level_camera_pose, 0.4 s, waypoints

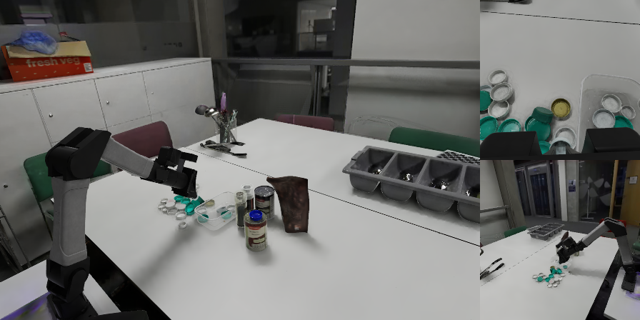R -210 554 914, 43 60 68, 85 -1 -53, 13. Camera 640, -2 41 91, 100 6 0
R448638478543560568585499447013

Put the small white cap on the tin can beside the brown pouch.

R449635479545559567583500444022
